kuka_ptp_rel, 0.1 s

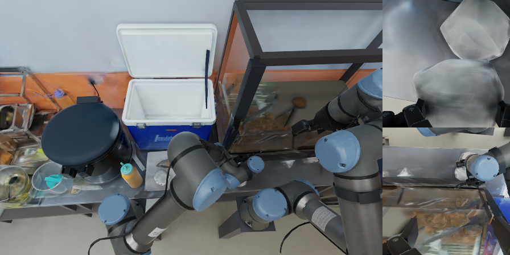R joints -75 -43 -102 -115 88 189, 189 -400 628, 18 1 -98, -10 100 0, 87. L joints -151 -134 -103 -32 96 -76, 208 -286 75, 10 3 -99, 26 -97 0, 70. Camera -164 24 1234, 54 -3 -84, -3 -100 2

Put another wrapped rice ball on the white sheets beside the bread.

R: GRIP(87.1)
L: PTP_REL {A1 0.19, A2 0.99, A3 -0.80, A4 -0.12, A5 -0.01, A6 0.19}
L: GRIP(69.3)
